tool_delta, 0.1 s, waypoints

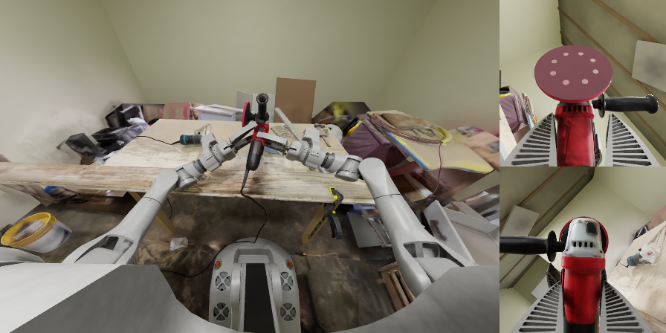R 45 293 486, -92 -14 36, 11 79 60, 58. L 19 269 505, 84 -41 36, -14 -79 -59, 82. Base. Camera 552, 0 67 74, 100 0 0

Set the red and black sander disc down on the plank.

R499502500501501500460 L502509455502500499501 B500500500
